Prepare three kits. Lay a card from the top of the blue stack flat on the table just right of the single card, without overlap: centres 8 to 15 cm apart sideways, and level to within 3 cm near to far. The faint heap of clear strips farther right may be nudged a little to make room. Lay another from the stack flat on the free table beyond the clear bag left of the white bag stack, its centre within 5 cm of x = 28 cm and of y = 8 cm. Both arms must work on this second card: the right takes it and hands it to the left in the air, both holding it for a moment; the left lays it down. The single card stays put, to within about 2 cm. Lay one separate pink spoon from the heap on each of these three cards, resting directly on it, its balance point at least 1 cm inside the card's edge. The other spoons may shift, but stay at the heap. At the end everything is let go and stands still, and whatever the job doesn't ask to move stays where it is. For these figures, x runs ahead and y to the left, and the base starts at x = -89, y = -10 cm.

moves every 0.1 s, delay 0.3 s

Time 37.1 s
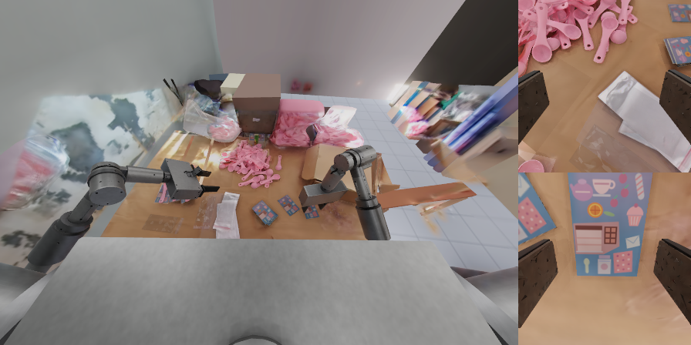C552 R560646320501600499598499519069e598623259 L456620337559571539555499417078e360613248 E500552

R444497500501483501500
R444499500500484500500
R444499500500484500500
R447498499500486500500
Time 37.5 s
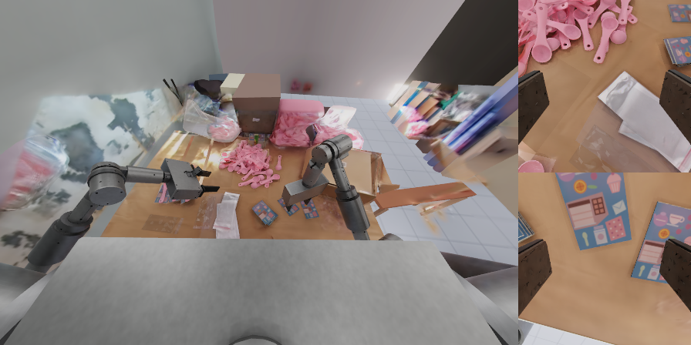C552 R540641320500600500592500539077e588621269 L456620337559571539555499417078e360613248 E500552

R450498500500488500500
R460503500500491500500
R469508499500495500500e490493512
R483511499e501497510
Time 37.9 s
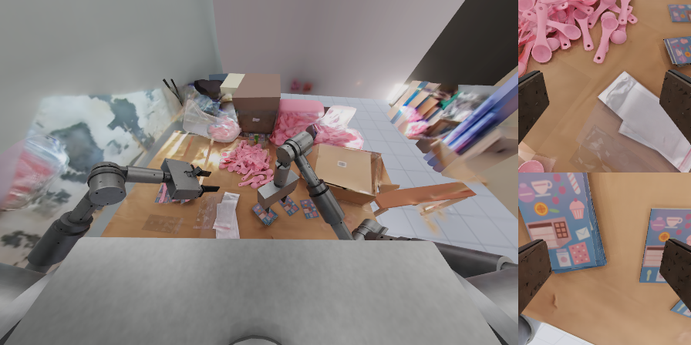C552 R516641320500600499581500558077e576617276 L456620337559571539555499417078e360613248 E500552

R496512501
R500507501
hold
hold
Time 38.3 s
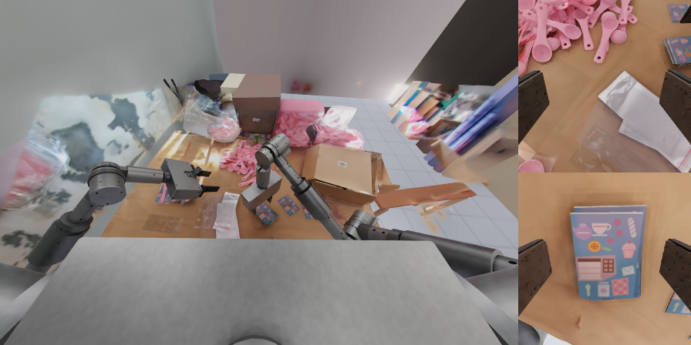C552 R505644320500600500577500564077e571615281 L456620337559571539555499417078e360613248 E500552

hold
R500506500
R500513499499500500500
R501512499
R500509500
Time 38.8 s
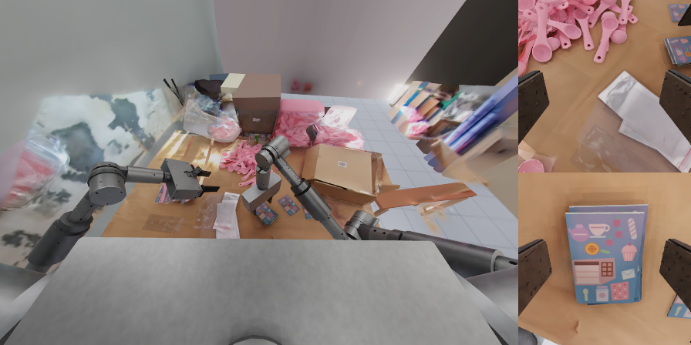C552 R505646320500600500577500564077e572615280 L456620337559571539555499417078e360613248 E500552

R500506500e508500507
R500504500e508499509
R501502501
hold
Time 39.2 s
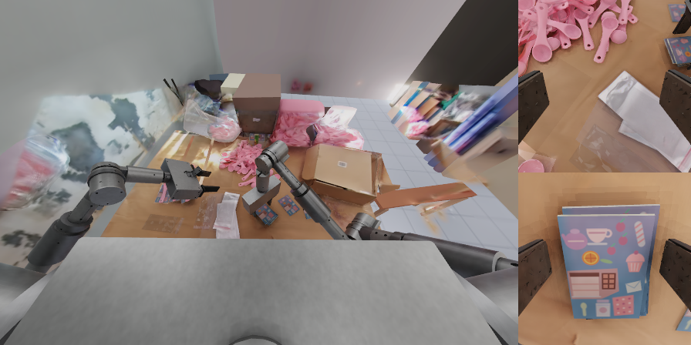C552 R505651320500600499577501563077e573616279 L456620337559571539555499417078e360613248 E500552

hold
hold
R500498500
R500496500
R500497500
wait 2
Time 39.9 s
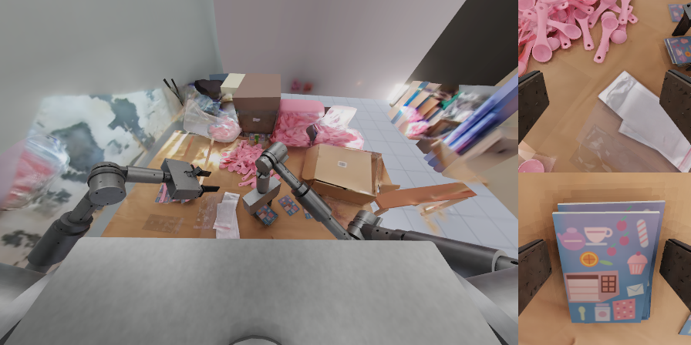C552 R505652320500600499577501564077e575616281 L456620337559571539555499417078e360613248 E500552

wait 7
R500499500500500500479
R500499500500500500479
R500499500500500500494
hold
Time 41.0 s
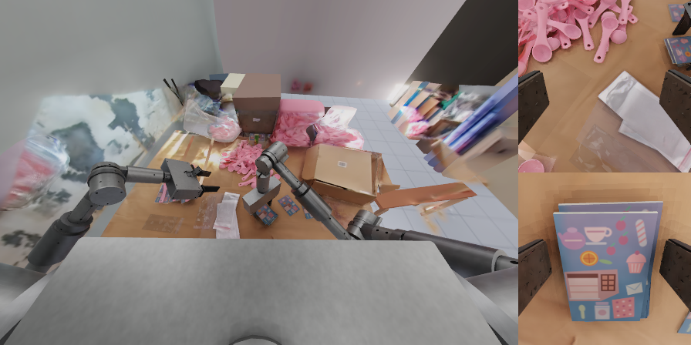C552 R505652320500600499577501564070e575616281 L456620337559571539555499417078e360613248 E500552

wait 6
R500490500500502500500
R500479501500504500500
R496477507500514500500
R492479514500524501500
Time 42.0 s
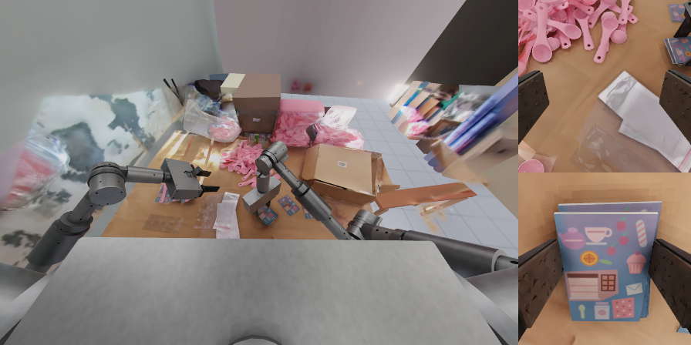C552 R506651320501600499578500563060e574615281 L456620337559571539555499417078e360613248 E500552

R490485517500528501500e485490509
R490490518500530500500e487490510
R491494519500530500500
R490496518500529500500
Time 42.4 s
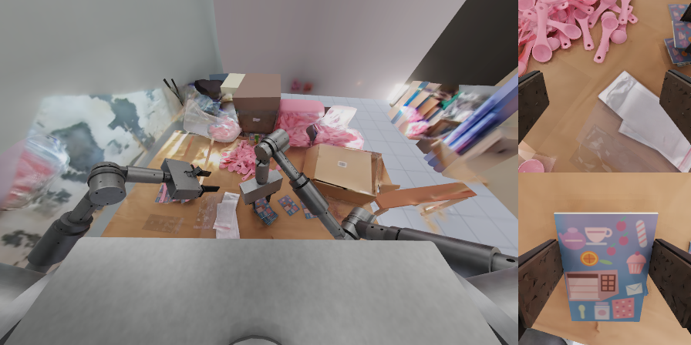C552 R504642324500600499592501539060e569613283 L456620337559571539555499417078e360613248 E500552

R490496518500529500500 L515504495500497500500
R490496518500530501500e491491509 L529508490500493500500
R490497518501529501500e494490512 L538511486500489500500
R491497520501527500500 L540512485500486500500
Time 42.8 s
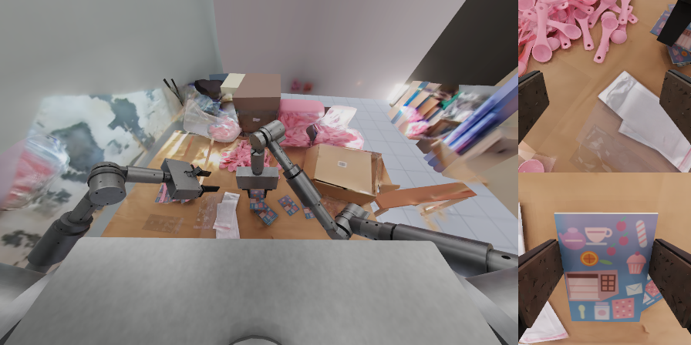C552 R500640332500600499600500493060e562609285 L456621337558571540556500417078e362613247 E500552

R491497518500523500500 L538514487500488500500
R491496516500519500500 L534516491500490500500
R493497513500514500500e498490514 L521515497500494500500
R494497511500509500500e502492515 L511513501500497500500
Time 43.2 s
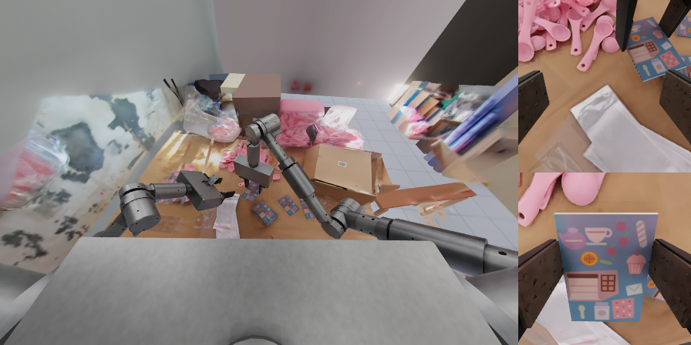C552 R496639341499600500587501451060e558605289 L472626332551571549570500428078e377618240 E500552

R498498508500504500500 L503508502
R499499502
hold
hold
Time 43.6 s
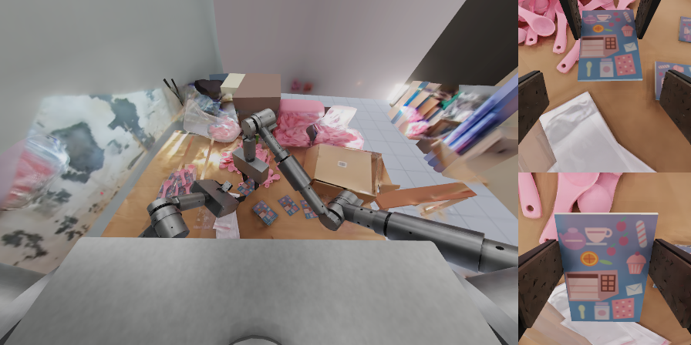C552 R493638346499600500576501435060e556601293 L479632331546571554576500435078e385618234 E500552

L505505504
L510511509
L514511513
L516509517499500499500
L513504514
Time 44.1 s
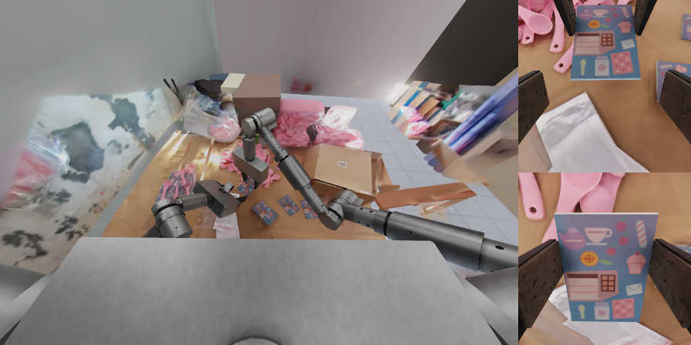C552 R493638346499600500576501435060e556601293 L481634332546571554576500435078e386619235 E500552

L510501511
L505501506501500500478
L501499502501500500478
L500499500500500500494
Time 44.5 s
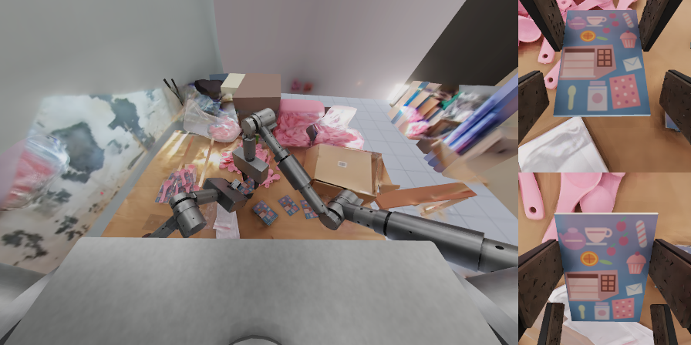C552 R493638346499600500576501435060e556601293 L487638338546571553576499435078e391620240 E500552

hold
hold
hold
hold
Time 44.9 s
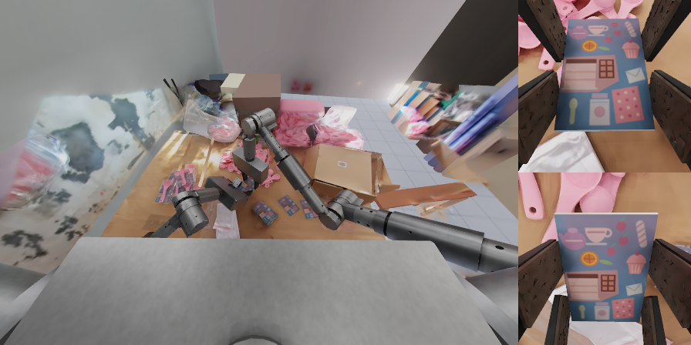C552 R493638346499600500576501435060e556601293 L487638339546571554576500435060e392621241 E500552

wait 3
R500499500500500500518
R500499500500500500518
R500499500500500500505
hold
R504492502500502500500e507498511
R508484505500503500500e509496515
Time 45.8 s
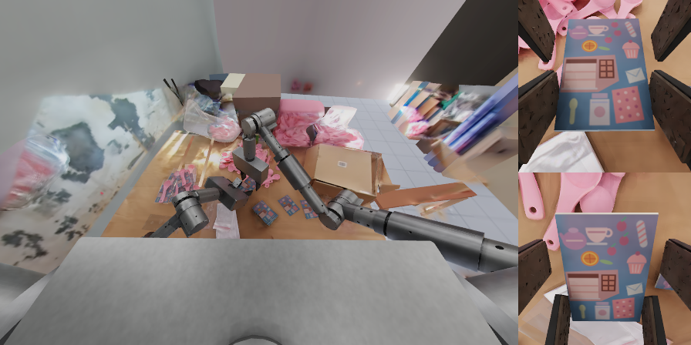C552 R493638346499600500576501435078e556601294 L487638339546571554576500435060e392621241 E500552

R525487516500512500500 L489500504499497500500
R540493524500521500500 L479501509499495500500
R545497526500526499486 L465502516499489501500
R544500526500529499486 L454503521498484502500
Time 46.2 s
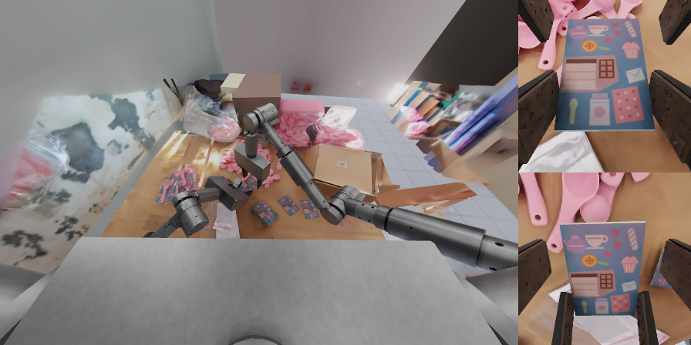C552 R496634348498600500572501431078e559600297 L487638339546571553576499435060e392621241 E500552

R543502526500528500500 L449504523498480502500
R543504525499527500500 L446503524498477501500
R532514518499522499500 L449509522498479501500
R521523512500516499500 L454514520498481501500e499500503
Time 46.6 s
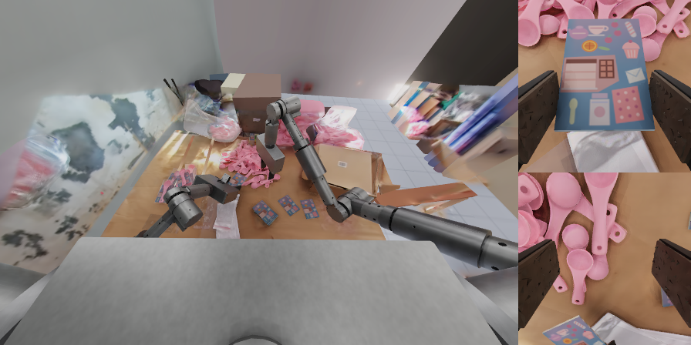C552 R514633359499600501539501408065e565602299 L471639347534573560587499451060e391620238 E500552

R510522505500508500500 L470523513498487501500e493500503
R503518500 L485528507499493501500
R500509499 L493524503500497501500
L498517500
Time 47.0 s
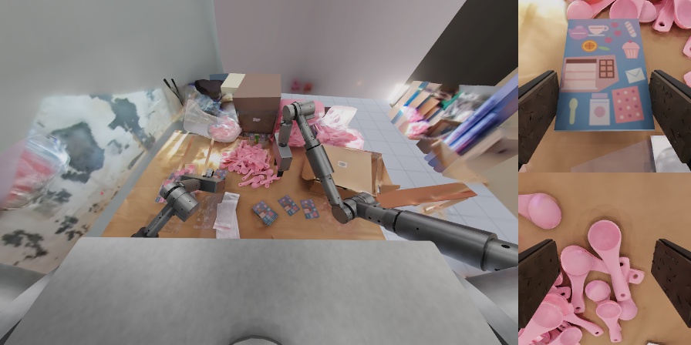C552 R526639366500600501511501401065e570605298 L450644356514575565598499480060e394620236 E500552

L500508499
L500502500e495500503
Le495500504
hold
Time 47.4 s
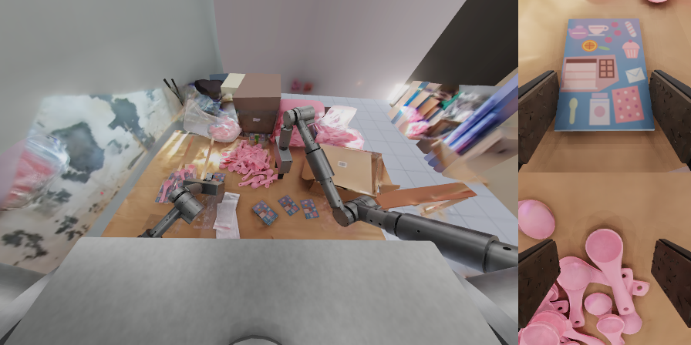C552 R527643366500600500510500400065e570606297 L448653357510575565599500484060e392620234 E500552

hold
hold
R500507501500503500488 L500499500500500500514
R500515501500506500488 L499499500500500500514
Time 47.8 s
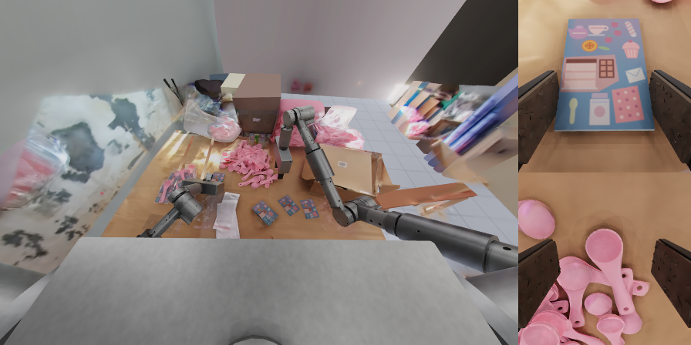C552 R527643366500600500510500400065e570606297 L447653358510575565599500485060e391620235 E500552

R500520500500504500500
R500522500499502500500
R501518500
R500512500
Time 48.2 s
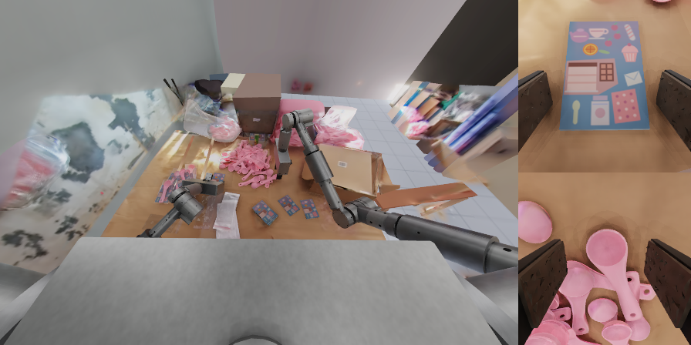C552 R527647367500600501505501400054e570607295 L447653358510575565599500485073e391620235 E500552

R500506500500500500475
R500501500500500500476 Le496500504
R500500500500500500493 Le496500504
R500499500500500500494
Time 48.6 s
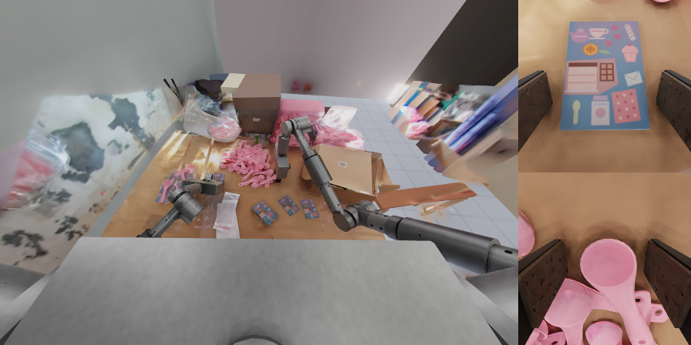C552 R527654367500600500503500400045e571608294 L447653358510575565599500485073e391620235 E500552

R500499500500500500494
R500500500500500500504
hold
hold
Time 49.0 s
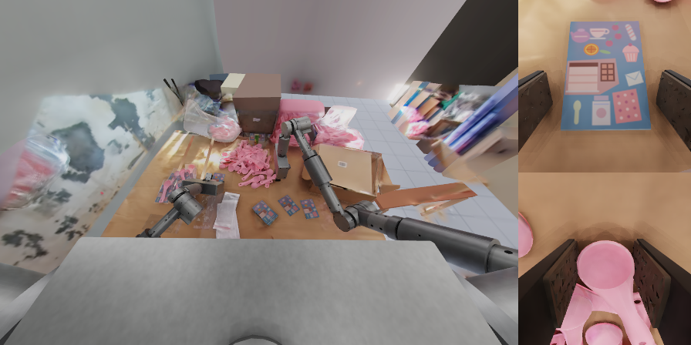C552 R527654367500600500503500400036e571608294 L447653358510575565599500485073e390620236 E500552

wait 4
R504490502 L500489500
R508480504 L500478500
R506471498501491500500 L508468500495509504500
R503463493501481500500 L515462500490518508500
R504476484500475500500 L525469503489522509500
R507489476500471500500 L532481504488524510500
R507497473500470499500 L533490503487525511490
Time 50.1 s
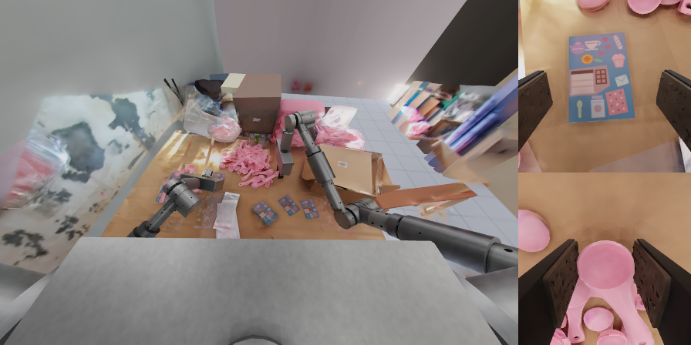C552 R529645366500600500514500401036e572608295 L449644356512580558597504474073e392621245 E500552

R506499475500471500500 L533494503487525511490
R506500475500471500500 L532496502487525511500
R507501475500470500500 L532496502487525511500
R507501475500471500500 L533496503488524511500
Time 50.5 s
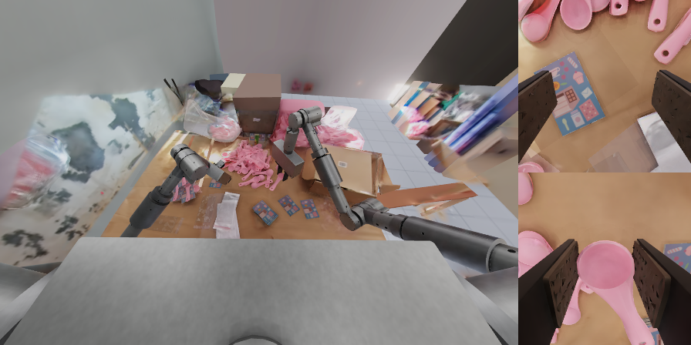C552 R531640357500600500551500414036e577610295 L460638356516591539582510444067e398621272 E500552

R507501475500471500500 L534496503489524510500
R507507474500471500500 L532500502490520508500
R507513475500473499500 L529503502492516507500
R505522484500480499500 L518508502495510504500e510484519
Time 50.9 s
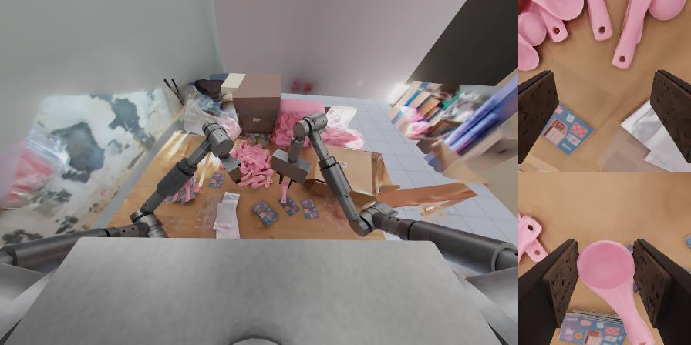C552 R533640345500600500587501451036e587614291 L475638357508599512549506413064e411612297 E500552

R503529492500487500500e513507484 L508513501498504502500e499493509
R502524496499494500500e507506485 L502507500
R501518498 L500501500
R500509499
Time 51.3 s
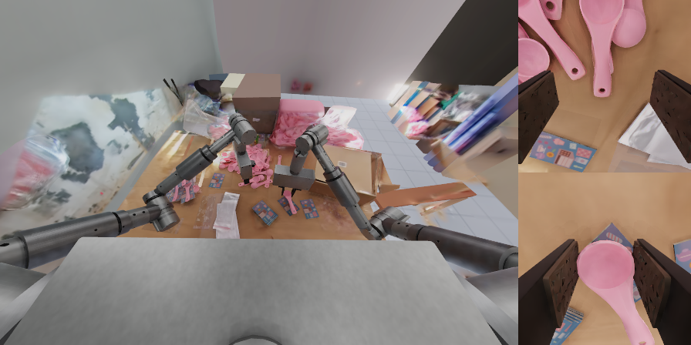C552 R535647336500600500599500484036e595617287 L485641357501600500530500405064e419604308 E500552

hold
hold
hold
R500500500500500500516 L490506498500500500472
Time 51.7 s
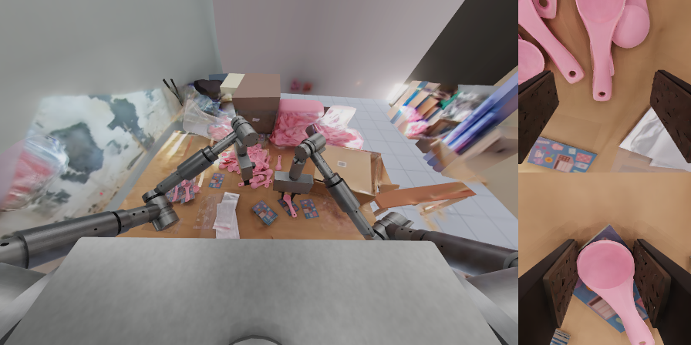C552 R536654336500600500599500487036e597619283 L485643357500600500530500404064e418604308 E500552

R500499501500500500516 L481512496500500500472
L480521495500500500491
L483526495
R500492500 L490524497
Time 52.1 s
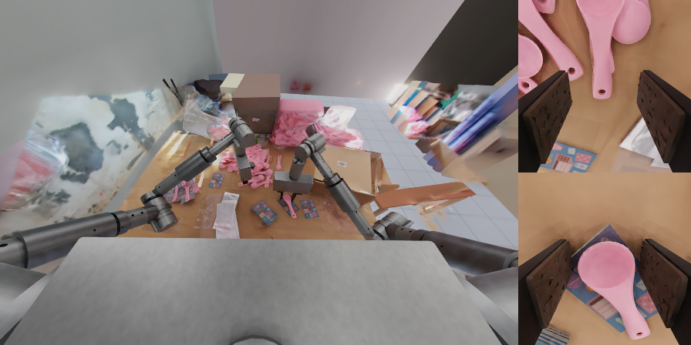C552 R536654336500600500599500487049e597618283 L483644356501600500530500404042e416605307 E500552

R500485500 L497520499
R500476500 L500510499499499500476
R500469500 L500502500499499500476
R499472501 L500499501500500500493
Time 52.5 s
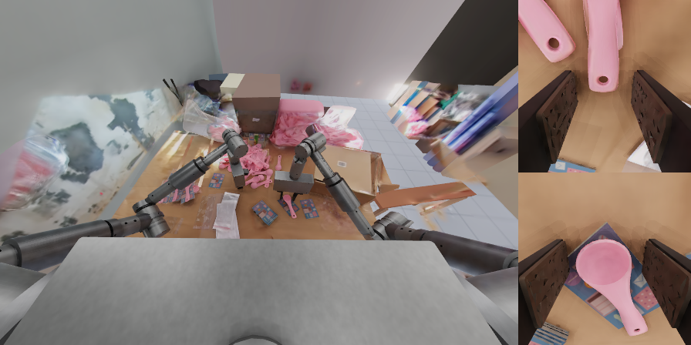C552 R536652336500600499599500487051e596618284 L477654355501600500530500405037e411609302 E500552

R499478501 L500499499500500500494
R500489501 L499500500500500500494
R500497500 L499500500500500500494
L500500500500500500504
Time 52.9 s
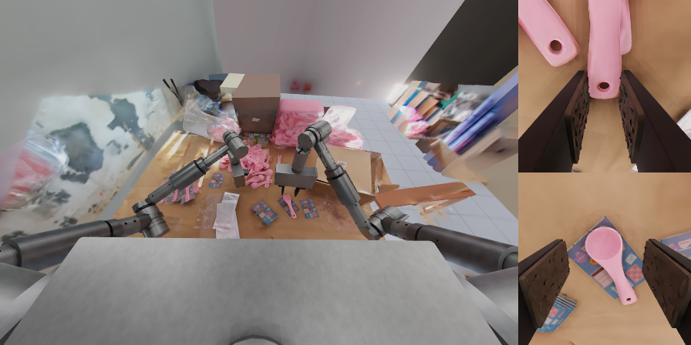C552 R536641336500600499599499487051e594616288 L477655356501600500530500405019e410609302 E500552

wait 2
R494499507500505500500 L496491498
R489499512500511500500 L492482497
R485498516501519500500 L489468498500493500500
R482497519501525500500 L487457499500485500500
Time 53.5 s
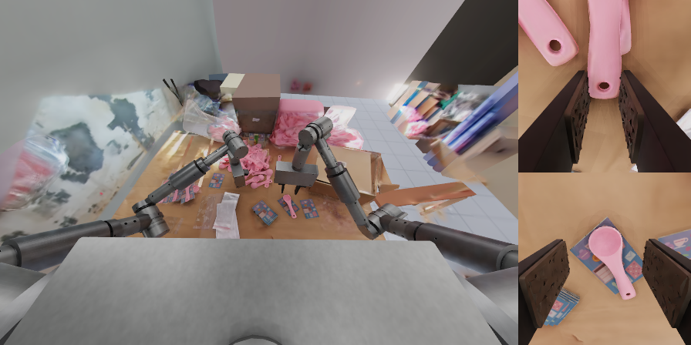C552 R536639336500600499599500486051e592615290 L477655355500600500530500405019e410609302 E500552

R481497519500528500513 L474472496501478500500
R481498518500529500513 L461490493501473500500
R481498517500529500500 L457499492500471500500
R482498517500530501500 L459501492500471500500
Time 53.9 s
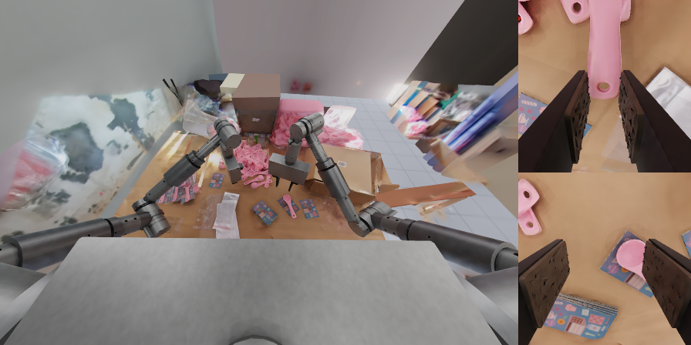C552 R530639343501600500589499455056e583613292 L470642354500600500545500411019e410609302 E500552

R482498518500528501500 L459507492499473500500
R482499518500527500500 L460513492499474500500
R483502517500523500500 L474523495500482500500
R484505515500518500500 L488531497500491500500
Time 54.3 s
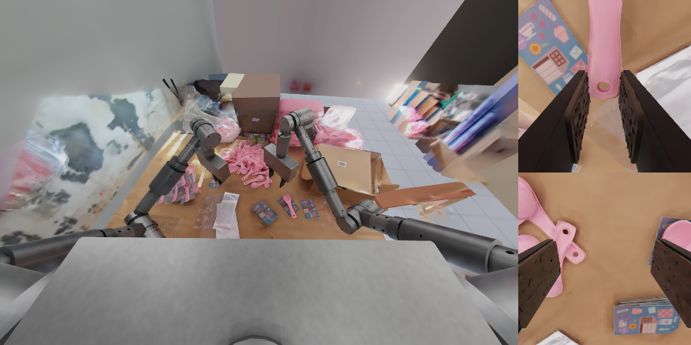C552 R522639351500600500559500419064e572609293 L453641350500600500579500438019e405615293 E500552

R490509509500511500500 L495525498500496500500
R496512504500505500500 L498518499
R499508501 L500509500
Re505500503
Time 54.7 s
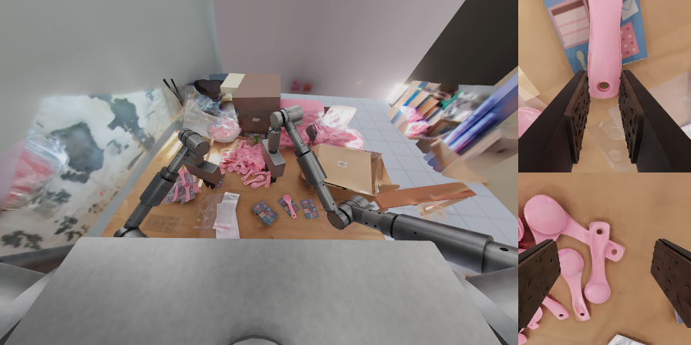C552 R515640358501600500531500405064e565605294 L443651349500600500591499459019e400619284 E500552

Re505500504
hold
hold
hold
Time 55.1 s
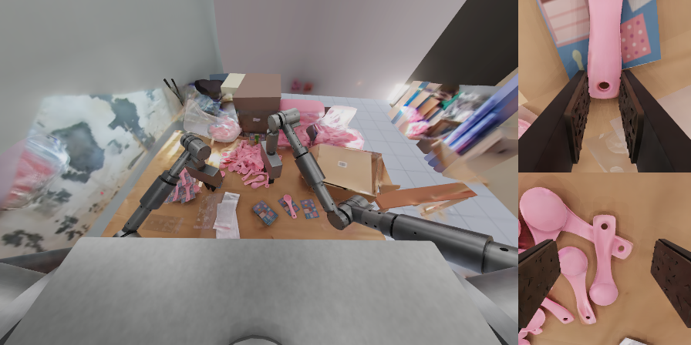C552 R514643359500600500528500404064e565605294 L443654349501600500591499459019e399619281 E500552

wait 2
R493503497500504500472 L500499500500500500516
R486507495500508500472 L500499500500500500516
R481510492500511501490 L500499500
R478512491500515501500
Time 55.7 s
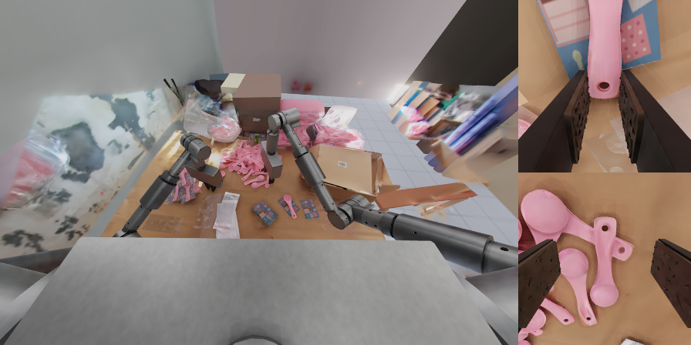C552 R514643359501600500526500403055e565605294 L443654349501600500591499459025e399619281 E500552

R485517494500510500500e499501497 L500490500
R492521497500505500500e507503501 L500482500
R499518499 L500467501500500500540
R501514500 L499455501500500500540
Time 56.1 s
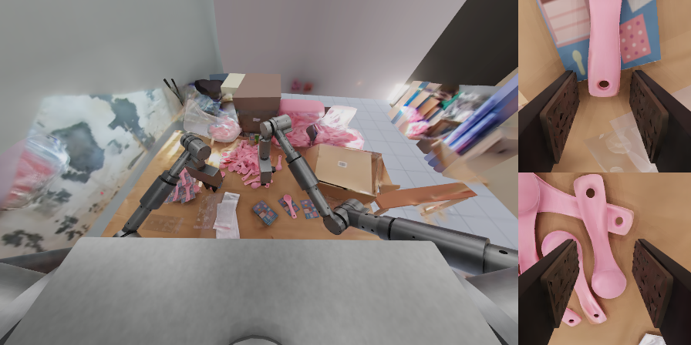C552 R506649356500600500508500400037e561605291 L443654349500600499591500459035e400619282 E500552

R500507500500500500481 L495455502501500500523
R500501500500500500481 L490459501
R500500499500500500494e507500508 L490468501
R500499500500500500495e508499509 L491477501
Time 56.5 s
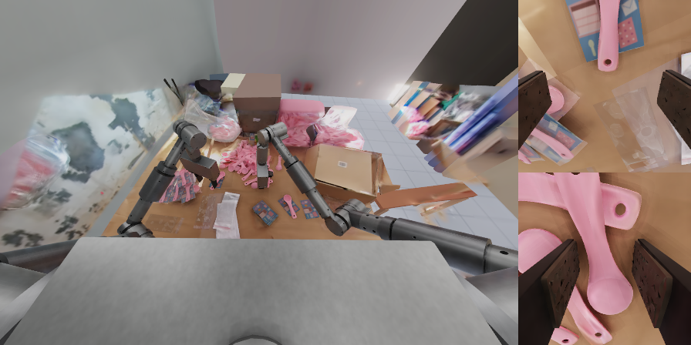C552 R505655356500600501505501400030e563606291 L442639349499600499591500459075e402617288 E500552

R501500501500499499495 L495488501
R500500500500500500495 L499497501
R500499500500500500505
hold
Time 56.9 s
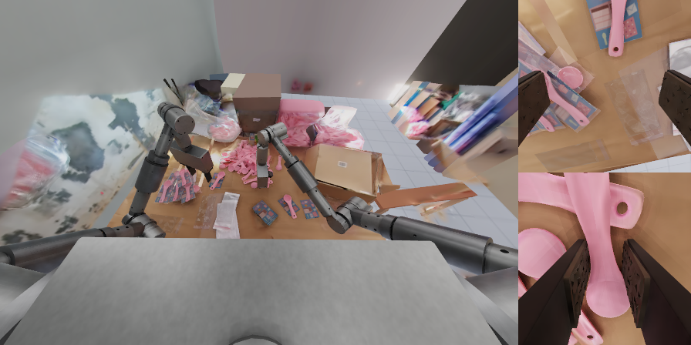C552 R505655356500600501505501400022e564606292 L438628349500600500591500459077e403614294 E500552

hold
hold
hold
hold
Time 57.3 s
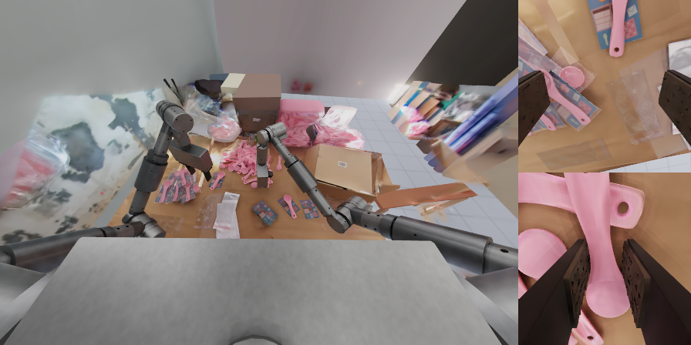C552 R505655356500600501505501400022e564606292 L438627349500600500591500459077e404614295 E500552

R505491501
R509482502
R511469498500494500500
R512459494500488500500
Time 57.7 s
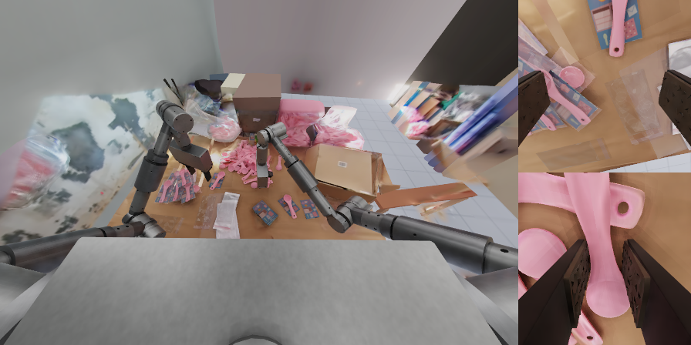C552 R505655356500600500505500400022e565606293 L438627349500600500591500459077e404614295 E500552

R527474484500480500500
R541492475500473500500
R543500474500472500500
R540500477500472500500
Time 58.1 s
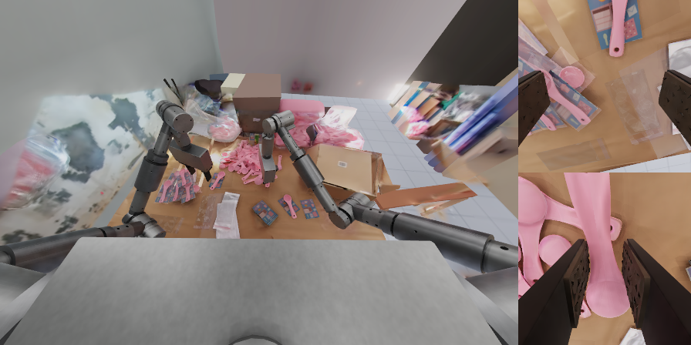C552 R510644354500600500514500401022e566605295 L438627349500600500591500459077e404614295 E500552

R538501478500472500500
R537500478500472500500
R537501478500472499500
R537501478500472499500
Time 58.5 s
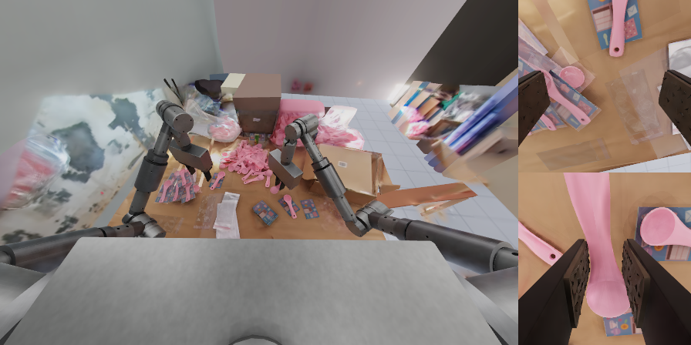C552 R528641343499600500560501420022e584613291 L438627349500600500591500459077e404614295 E500552

R539500476500472500500
R541500475500472500500
R541507476500475500500
R541514476500477500500
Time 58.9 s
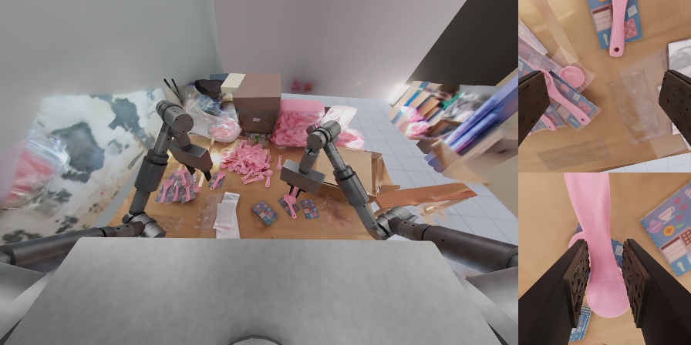C552 R544641332499600500589501454022e603617287 L438627349500600500591500459077e404614295 E500552

R527523484500484499500
R512531493500492499500e519501476
R504525497500497500500e508502481
R502517498
